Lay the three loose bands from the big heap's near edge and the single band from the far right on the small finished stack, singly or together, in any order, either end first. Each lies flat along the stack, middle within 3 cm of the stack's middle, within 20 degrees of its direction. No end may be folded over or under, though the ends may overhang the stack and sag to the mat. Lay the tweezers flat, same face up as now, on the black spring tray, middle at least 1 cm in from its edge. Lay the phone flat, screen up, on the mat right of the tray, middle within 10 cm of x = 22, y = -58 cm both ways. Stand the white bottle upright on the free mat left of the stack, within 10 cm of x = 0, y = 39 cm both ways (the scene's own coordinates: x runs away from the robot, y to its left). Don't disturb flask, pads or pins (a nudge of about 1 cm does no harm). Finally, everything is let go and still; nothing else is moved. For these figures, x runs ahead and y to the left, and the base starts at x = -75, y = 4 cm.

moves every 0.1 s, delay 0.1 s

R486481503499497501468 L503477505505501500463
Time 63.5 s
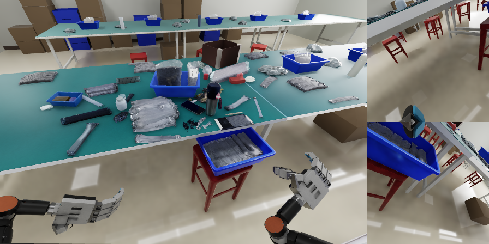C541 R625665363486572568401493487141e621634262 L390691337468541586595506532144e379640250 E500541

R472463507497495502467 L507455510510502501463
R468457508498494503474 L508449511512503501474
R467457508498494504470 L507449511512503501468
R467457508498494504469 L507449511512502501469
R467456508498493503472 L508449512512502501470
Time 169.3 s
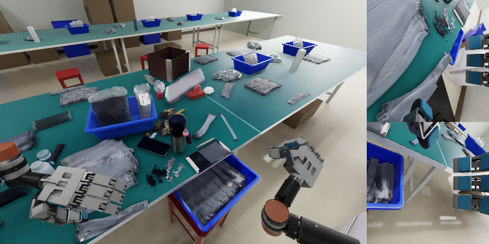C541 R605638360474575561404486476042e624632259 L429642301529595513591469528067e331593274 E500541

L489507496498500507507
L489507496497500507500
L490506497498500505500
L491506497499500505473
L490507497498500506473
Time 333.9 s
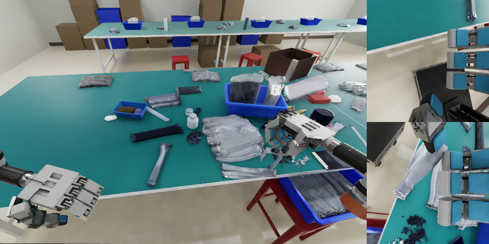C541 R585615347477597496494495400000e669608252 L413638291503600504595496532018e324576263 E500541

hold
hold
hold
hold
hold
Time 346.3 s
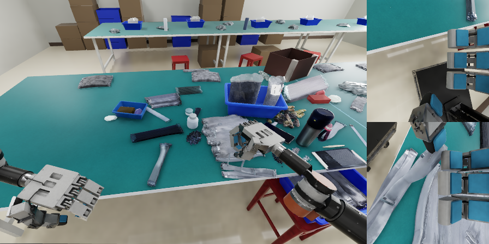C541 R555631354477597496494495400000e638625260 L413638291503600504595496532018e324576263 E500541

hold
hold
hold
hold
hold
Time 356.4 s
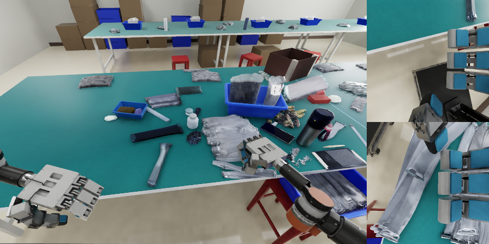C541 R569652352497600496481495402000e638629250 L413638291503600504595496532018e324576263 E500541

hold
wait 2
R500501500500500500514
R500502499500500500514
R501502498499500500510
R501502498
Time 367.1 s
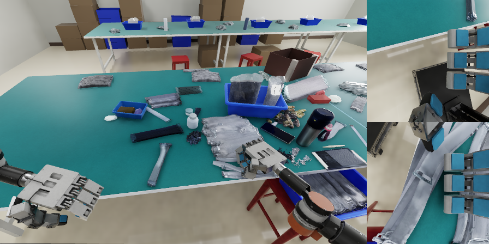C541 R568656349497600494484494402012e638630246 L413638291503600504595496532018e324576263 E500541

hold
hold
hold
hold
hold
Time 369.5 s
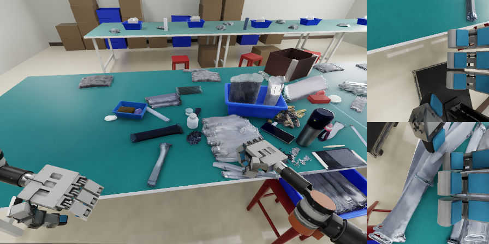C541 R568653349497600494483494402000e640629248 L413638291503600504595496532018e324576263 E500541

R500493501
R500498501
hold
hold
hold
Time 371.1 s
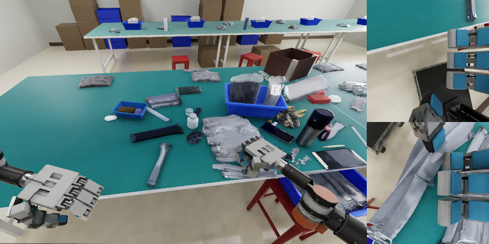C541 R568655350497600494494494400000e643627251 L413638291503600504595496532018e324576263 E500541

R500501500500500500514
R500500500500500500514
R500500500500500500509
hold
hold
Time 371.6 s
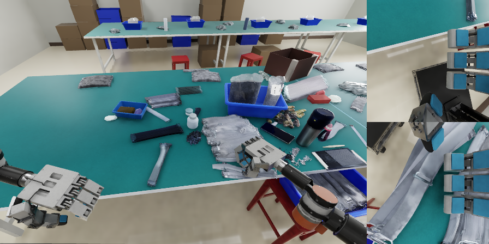C541 R568655350497600494494494400012e643627251 L413638291503600504595496532018e324576263 E500541

hold
R500494500
R500489500
R500493500
hold
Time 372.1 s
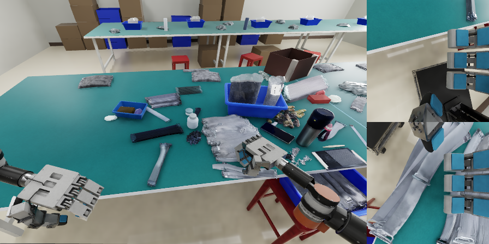C541 R568652350497600494494494400012e645626252 L413638291503600504595496532018e324576263 E500541

hold
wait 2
R501504501501502500500
R502507502501503500500
R501507501500503500500
R500506501
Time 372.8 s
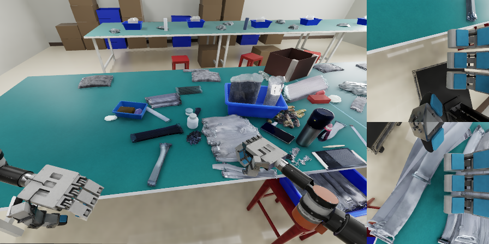C542 R570661353497600495492495400012e644634254 L415646293503600504594496533018e326583264 E500541

R500506500
R500505500
R500504500
R500502500500500500487
R500501500500500500487
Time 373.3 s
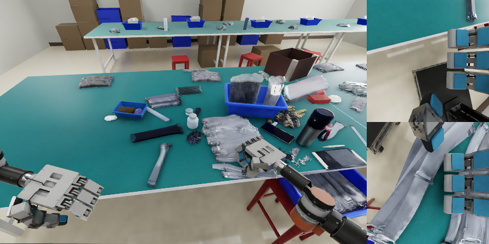C542 R570663353497600495491495401006e642636252 L415646293503600504594496533018e326583264 E500541

hold
hold
hold
R500499500
R500496500
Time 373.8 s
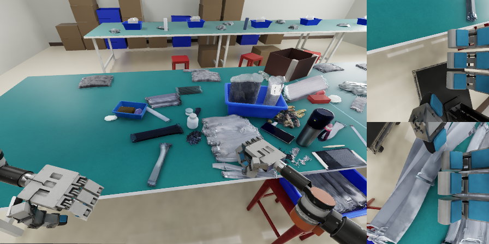C542 R570663353497600495491495401000e642636252 L415646293503600504594496533018e326583264 E500541

R500493500
R500492500
R500490500
R500489500
R500493500
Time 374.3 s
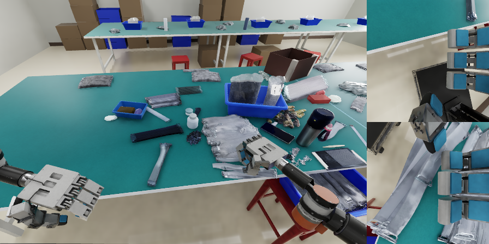C542 R570659353497600495491495401000e645634255 L415646293503600504594496533018e326583264 E500541

hold
hold
hold
R500502500
R500504500
R500505500
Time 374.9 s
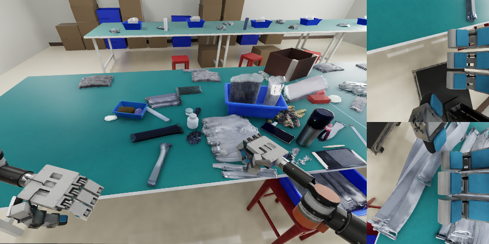C542 R570658353498600495491495401000e646633255 L415646293503600504594496533018e326583264 E500541

R500504499
R500503499
R500503500
R500503500
R500503500
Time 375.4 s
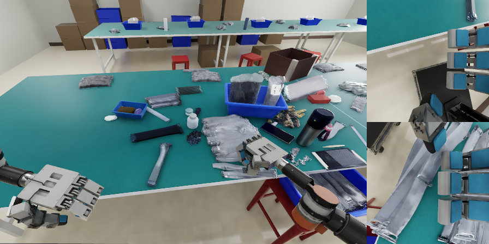C542 R570660353498600495491495401000e645634254 L415646293503600504594496533018e326583264 E500541

R500503500
R500503499
R500502499
R500502500
R500503500
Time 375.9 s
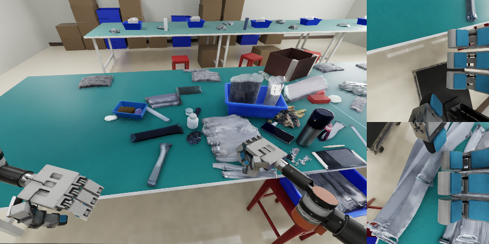C542 R570661353498600495491495401000e644635253 L415646293503600504594496533018e326583264 E500541

R500503500
R500503500
R500503500
R500502500500500500514
R500500500500500500514
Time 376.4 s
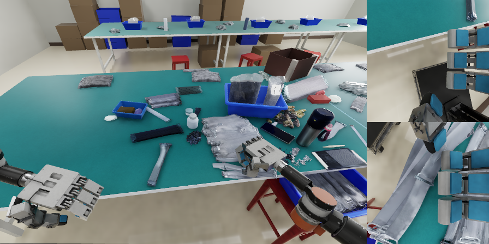C542 R570662353498600495491495401002e643635252 L415646293503600504594496533018e326583264 E500541

R500500500500500500510
hold
hold
hold
hold
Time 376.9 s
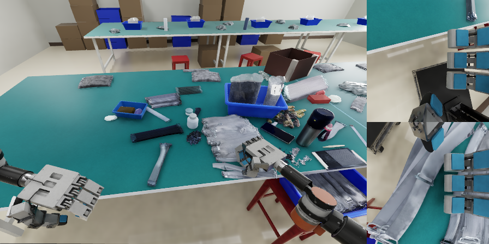C542 R570662353498600495491495401013e643635252 L415646293503600504594496533018e326583264 E500541

hold
hold
hold
R501501502
R502501505499500501500
R502502504
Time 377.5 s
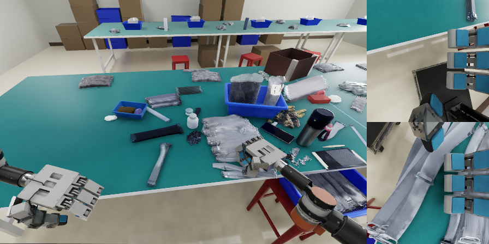C542 R570662354497600495491494401013e643636252 L415646293503600504594496533018e326583264 E500541

R501504501
R500504500
R500502500
R500501500500500500486
R500501500500500500486
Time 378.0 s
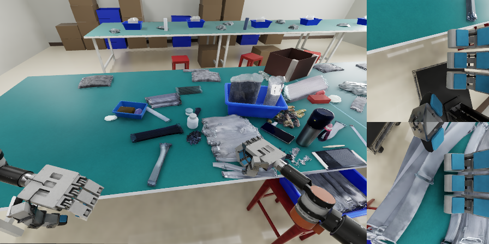C542 R571663354497600494491494401006e642636253 L415646293503600504594496533018e326583264 E500541

hold
hold
hold
R500500498
R500500497
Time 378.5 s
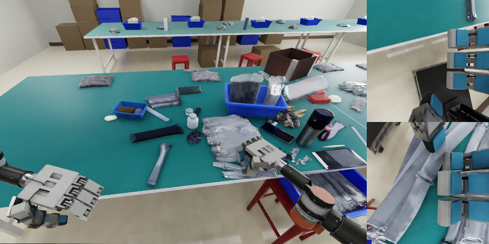C542 R571663354497600494491494401000e642636253 L415646293503600504594496533018e326583264 E500541

R500499498
R500497499
R500494500
R500492501
R500489501
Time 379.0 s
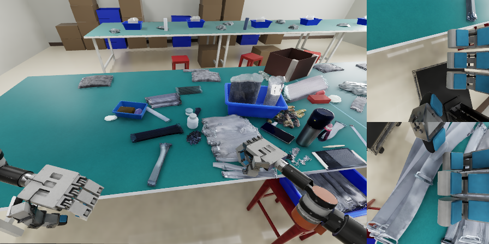C542 R571661354497600494491494401000e644635253 L415646293503600504594496533018e326583264 E500541

R500488500
R500493500
hold
hold
hold
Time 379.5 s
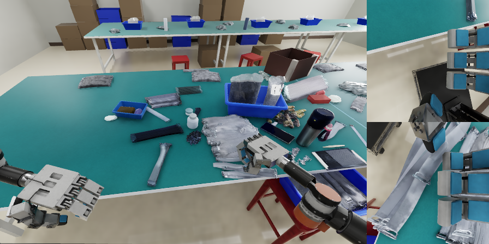C542 R571658354497600494491494401000e647632256 L415646293503600504594496533018e326583264 E500541

R497494500
R495487501
R490481502
R486477502
R482474502
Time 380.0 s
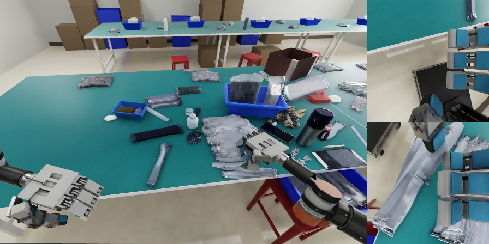C542 R567651354497600494490494401000e649629262 L415646293503600504594496533018e326583264 E500541

R480472503
R478472503
R477472503
R478471503
R479470503
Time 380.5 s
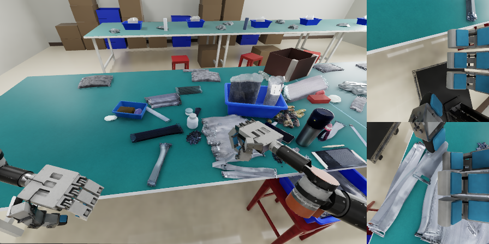C541 R557635356497600494488494401000e644621274 L414644296503600504595496531018e324581269 E500541

R482470502
R484470502
R488471502
R490473501
R493477501
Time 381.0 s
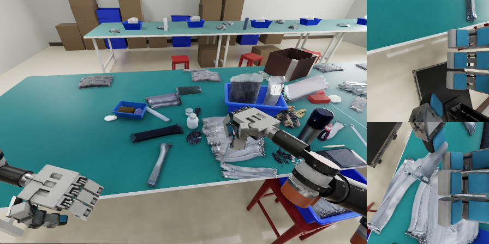C541 R548614354497600494490494401000e637609284 L413638291503600504595496532018e324576263 E500541

R494480501e488497508
R496485501e488502504
R497489499
R499494500
hold
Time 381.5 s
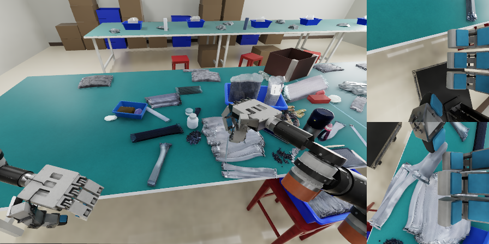C541 R545606354497600494490494401000e632606288 L413638291503600504595496532018e324576263 E500541

hold
hold
hold
hold
hold
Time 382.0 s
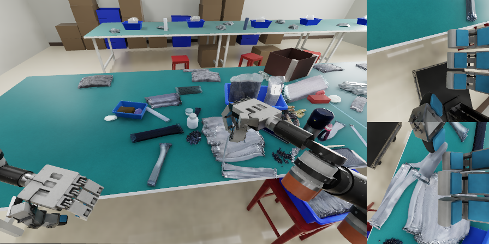C541 R545606354497600494490494401000e632606289 L413638291503600504595496532018e324576263 E500541

hold
hold
hold
hold
hold
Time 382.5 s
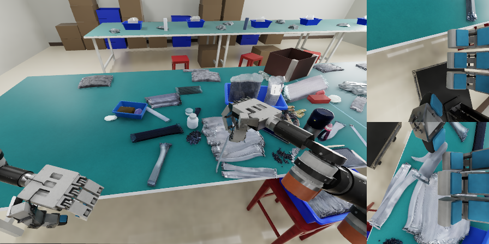C541 R545606354497600494490494401000e632606289 L413638291503600504595496532018e324576263 E500541

hold
hold
hold
hold
hold
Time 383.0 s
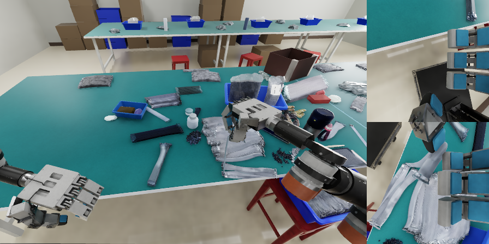C541 R545606354497600494490494401000e632606289 L413638291503600504595496532018e324576263 E500541

hold
hold
hold
hold
hold
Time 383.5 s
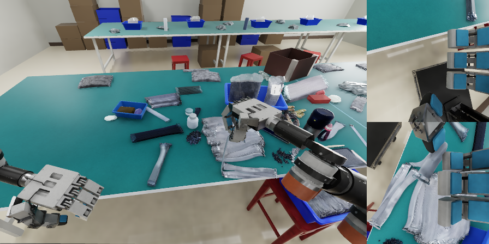C541 R545606354497600494490494401000e632606289 L413638291503600504595496532018e324576263 E500541

hold
hold
hold
hold
hold
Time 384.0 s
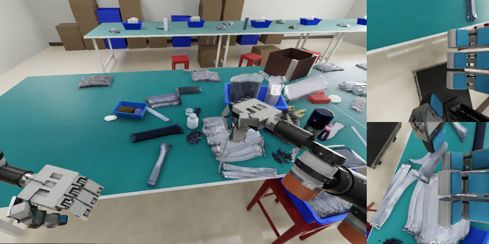C541 R545606354497600494490494401000e632606289 L413638291503600504595496532018e324576263 E500541

hold
hold
hold
hold
hold
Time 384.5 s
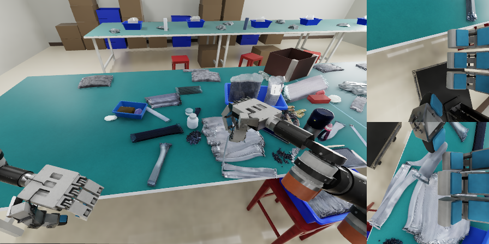C541 R545606354497600494490494401000e632606289 L413638291503600504595496532018e324576263 E500541

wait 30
R498503504
R495506508
R495508509
R496509510e491509496
R498507507e491509495
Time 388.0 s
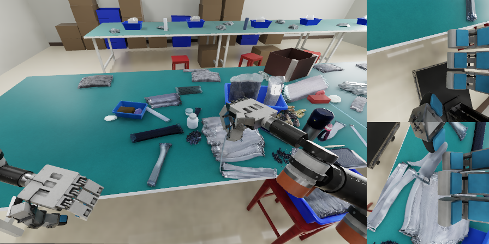C541 R544608357497600495490494401000e631607289 L413638291503600504595496532018e324576263 E500541

R499505504
R502505505
R507503503
R512501499
R514501498
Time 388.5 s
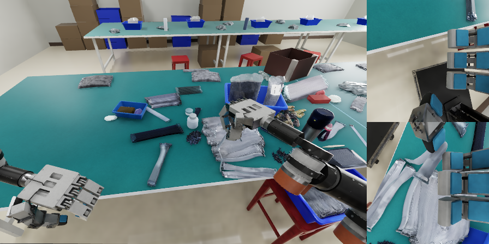C541 R545610359497600494490494401000e630609287 L413638291503600504595496532018e324576263 E500541

R514501498
R514501498e508506492
R508501499e502506494
R507501499
R512501498
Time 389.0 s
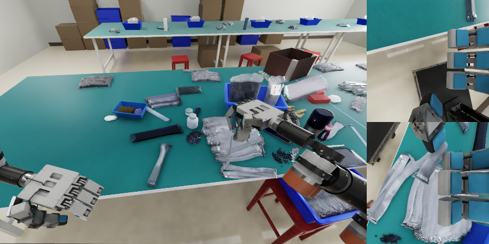C541 R551610359497600494490494401000e635610284 L413638291503600504594496532018e324576263 E500541

R515501497
R511501498
R511503498
R512505498
R513506498
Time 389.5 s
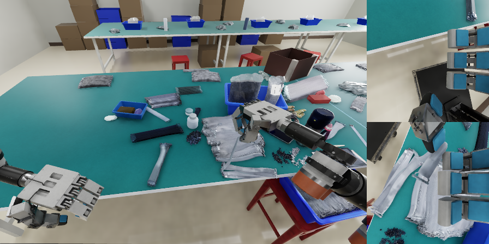C542 R559618360497600494491494401000e642618285 L415646293503600504594496533018e326583264 E500541

R512506498
R511508498
R511509497
R511509497
R511510497
